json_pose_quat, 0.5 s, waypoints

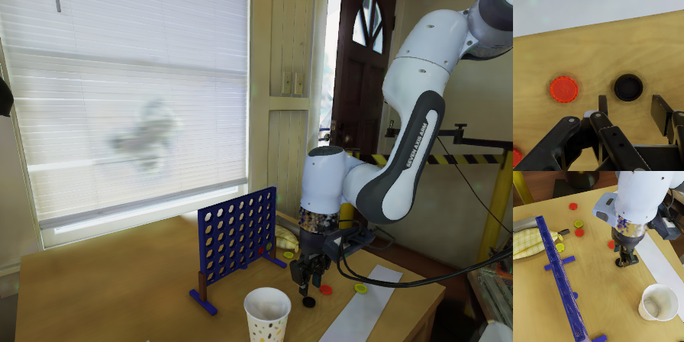R 490 74 44, 4 -2 -100, 41 91 0, 46. Camera 363 636 479, 43 -87 -25, -89 -45 1
{"arm": {"position": [0.490, 0.074, 0.044], "rotation": [0.022, 0.208, 0.978, -0.006], "gripper": 0.046}}

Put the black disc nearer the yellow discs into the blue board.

{"arm": {"position": [0.492, 0.079, 0.013], "rotation": [0.002, 0.204, 0.979, 0.001]}}
